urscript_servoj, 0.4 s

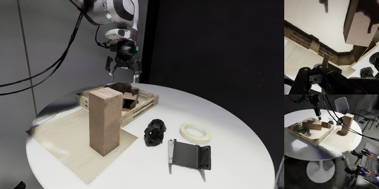R joints 5 32 -4 -78 -8 96 148, 648 -23 132, -23 -18 -96, 58 -81 1, 84. Camera 181 -375 313, 82 45 -36, 51 -85 12
servoj([0.0859, 0.5545, -0.0742, -1.3683, -0.1332, 1.6807, 2.5854])
rq_move(1)

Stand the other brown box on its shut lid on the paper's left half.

servoj([0.0748, 0.7520, -0.1114, -1.1047, -0.0204, 1.6862, 2.6324])
rq_move(0)
